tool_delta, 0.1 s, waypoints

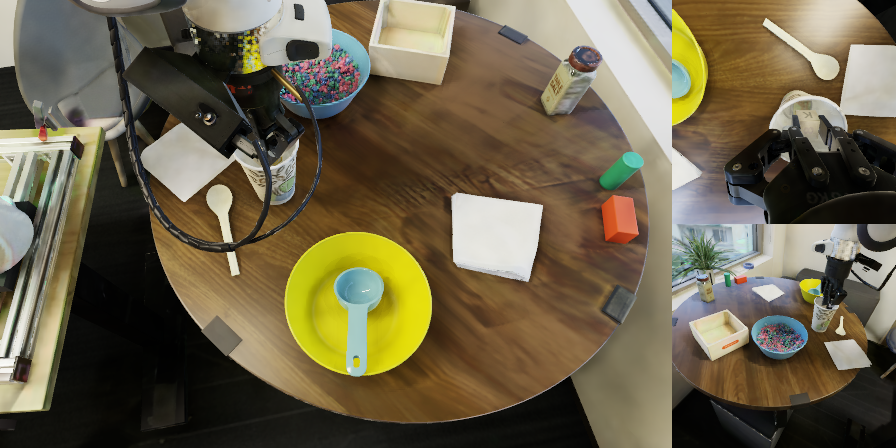R -95 462 348, -2 100 0, -76 -2 65, 29. Camera 563, 0 89 46, 100 0 0

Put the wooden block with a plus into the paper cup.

R497497509502497500475
